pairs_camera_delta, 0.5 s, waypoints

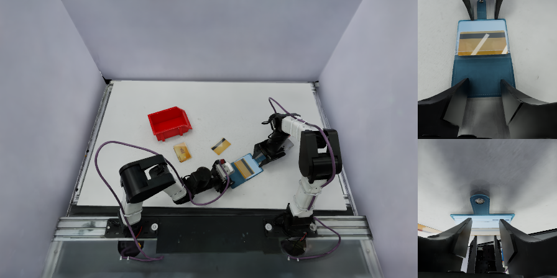R 221 96 1023, -20 62 76, 50 73 -47, 45. L 88 161 984, 83 -23 51, 48 75 -45, 50. Camera 946, 0 -51 -86

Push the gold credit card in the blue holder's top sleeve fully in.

R: position x=-3 y=+2 z=+2 rotation rx=+0.2 ry=-1.4 rz=+0.3 grip=-1 | L: position x=-3 y=+6 z=+6 rotation rx=-1.1 ry=-1.7 rz=+0.4 grip=+1
